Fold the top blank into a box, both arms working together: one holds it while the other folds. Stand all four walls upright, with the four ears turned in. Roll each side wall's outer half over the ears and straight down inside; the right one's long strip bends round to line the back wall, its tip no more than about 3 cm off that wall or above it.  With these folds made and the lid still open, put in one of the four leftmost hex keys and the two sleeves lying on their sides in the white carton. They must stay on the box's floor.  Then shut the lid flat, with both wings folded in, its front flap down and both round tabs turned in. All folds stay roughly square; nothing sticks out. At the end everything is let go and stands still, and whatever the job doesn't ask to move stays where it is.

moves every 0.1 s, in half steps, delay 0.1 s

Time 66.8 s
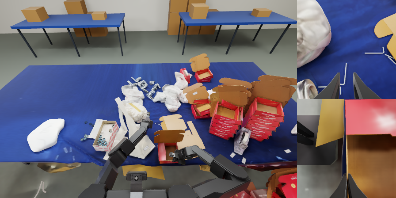C545 R543774349447585498496500600002e618700305 L497765435517573566597500475019e435735349

R501506502
R501506502
R501506502
R501506502
R501506502500500500514 L504524509
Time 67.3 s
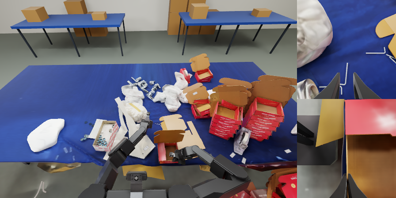C545 R543774349447585498496500600002e618700305 L496765435517573566597500475019e435735349

R501506502500500500514 L506548523
R499504502500502500527 L508564523
R501500498500500500518 L520558518
R502478494500500500515 L522542511
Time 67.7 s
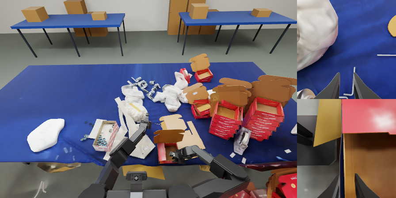C545 R543775350447585499497499600025e618700305 L494775439516574566597501476019e437735349

R502456494500500500507 L512530508
R501438498502502501500 L509514505
R501426504504506501500 L512506501
R484444506505532504500 L518496501
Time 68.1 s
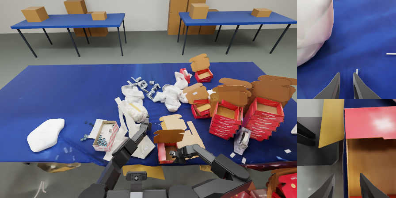C545 R543768349447585498499501600035e619698303 L494783441514575565597501477019e441734349

R468464509508556507500 L521494500
R457478490505558510500 L521498498e508486507
R450488479501558511500 L520504497e510486507
R445488482501558511500 L511508497502504507500
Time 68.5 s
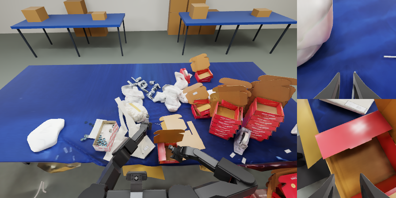C545 R539761356449582527542495591035e621696299 L495782441516574565597498478019e442733350

R440486485503556511500 L507510498
R431486486502554513500 L509512496
R425486486504552516500 L508516494
R428488491508546515513 L509518492
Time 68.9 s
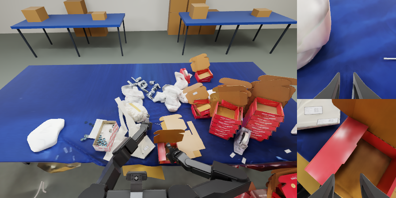C545 R533759359466578553581495558035e617705306 L495782442516573566597500477019e442732350

R429494494511540514513e413612591 L509520490
R435498500513540512520e392604600 L510520488498504501493
R439506503511542512514 L510520488498504501493
R447516510507538506518 L508520488497502503484e506494502
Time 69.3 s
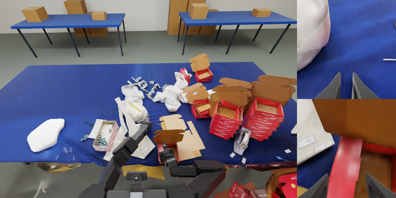C545 R525756362482569570596497528052e602723322 L495782443516573567597500477017e443732350

R452512530511532499511 L506520487495502503489e506494502
R492552527492530500505e434760289 L503520490498504506500
R527582508475530501500e456704306 L505506497
R539568517475526501493e466616372 L504508493
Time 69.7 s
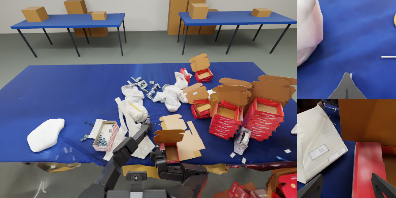C545 R512760362490566574599499515069e584748321 L496784442516573566597501476000e443731351

R534556518477520500493 L504506495
R517536513484508497487 L506504495
R505526510488504499491 L507504496
R501522511488504499482 L507500496
